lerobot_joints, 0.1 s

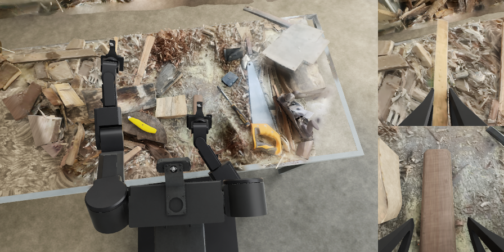R joints -5 3 29 -98 2 -33 65, 412 -100 26, 61 -3 -79, -6 -100 0, 73. L joints 49 -11 -5 46 -1 -8 -48, 706 300 131, 72 10 -69, -6 -98 -21, 19. Camera -18 -45 1292, 29 0 -96, -5 -100 -1
{"right_j1.pos": -5.0, "right_j2.pos": 2.9, "right_j3.pos": 29.1, "right_j4.pos": -97.8, "right_j5.pos": 1.7, "right_j6.pos": -32.9, "right_j7.pos": 65.1, "right_grip.pos": 73, "left_j1.pos": 49.0, "left_j2.pos": -10.7, "left_j3.pos": -5.2, "left_j4.pos": 45.6, "left_j5.pos": -0.7, "left_j6.pos": -8.2, "left_j7.pos": -47.6, "left_grip.pos": 19}

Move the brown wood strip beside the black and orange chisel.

{"right_j1.pos": -5.0, "right_j2.pos": 2.6, "right_j3.pos": 28.9, "right_j4.pos": -96.2, "right_j5.pos": 0.7, "right_j6.pos": -32.8, "right_j7.pos": 63.5, "right_grip.pos": 74, "left_j1.pos": 49.0, "left_j2.pos": -10.7, "left_j3.pos": -5.2, "left_j4.pos": 45.6, "left_j5.pos": -0.7, "left_j6.pos": -8.2, "left_j7.pos": -47.6, "left_grip.pos": 0}
